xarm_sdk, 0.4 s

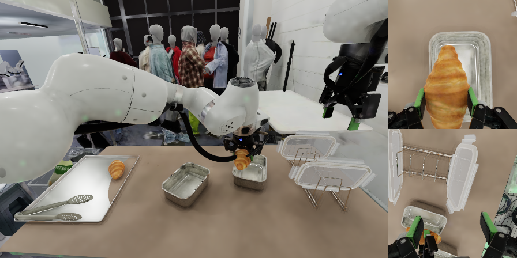R 436 -446 284, 0 0 -100, -100 -10 0, 81. L 535 -198 106, 33 -13 -93, -37 -93 0, 60. Camera -42 -42 504, 91 6 -42, 4 -100 -5
right.set_servo_cartesian([436.1, -446.2, 284.4, 180.0, 0.0, -84.4])
right.set_gripper_position(850)
left.set_servo_cartesian([534.6, -198.1, 106.5, 179.8, -20.8, -21.7])
left.set_gripper_position(629)

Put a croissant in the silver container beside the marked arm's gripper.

right.set_servo_cartesian([436.1, -446.4, 284.4, 180.0, 0.0, -84.4])
left.set_servo_cartesian([541.4, -234.3, 108.0, 180.3, -20.6, -20.8])
left.set_gripper_position(216)
